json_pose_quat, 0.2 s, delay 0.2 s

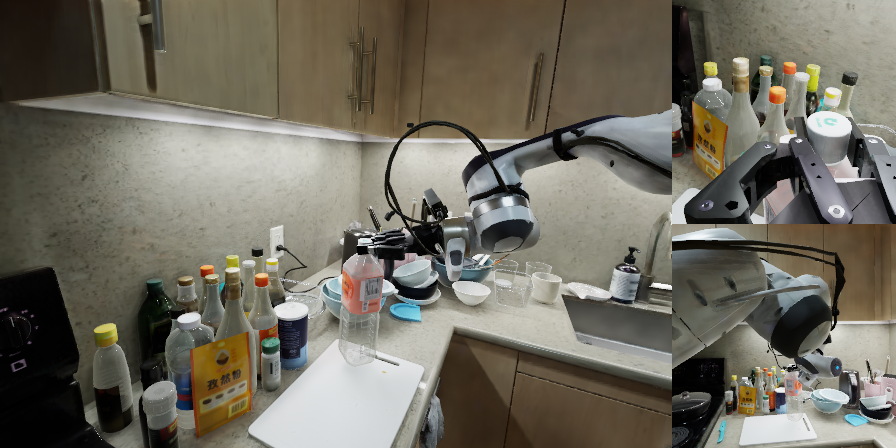R 839 12 320, 64 75 -18, 76 -64 9, 32. Camera 284 439 520, 82 -53 -21, -53 -85 3
{"arm": {"position": [0.839, 0.012, 0.320], "rotation": [0.240, -0.682, -0.351, -0.595], "gripper": 0.032}}

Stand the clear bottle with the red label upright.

{"arm": {"position": [0.836, 0.021, 0.325], "rotation": [0.294, -0.644, -0.293, -0.643], "gripper": 0.000}}
